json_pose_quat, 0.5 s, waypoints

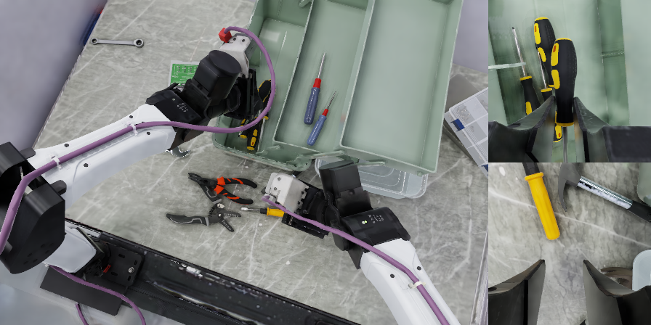R 247 -108 63, 6 41 -91, 100 -3 5, 38. L 434 77 112, 68 -36 -63, -8 -90 43, 18. Camera 160 16 763, 20 6 -98, 33 -95 1
{"right": {"position": [0.247, -0.108, 0.063], "rotation": [0.128, -0.698, -0.683, -0.170], "gripper": 0.038}, "left": {"position": [0.434, 0.077, 0.112], "rotation": [0.220, 0.903, 0.043, 0.367], "gripper": 0.018}}

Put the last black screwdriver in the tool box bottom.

{"right": {"position": [0.237, -0.092, 0.065], "rotation": [0.160, -0.660, -0.721, -0.140]}, "left": {"position": [0.431, 0.038, 0.068], "rotation": [0.241, 0.890, 0.047, 0.385], "gripper": 0.000}}
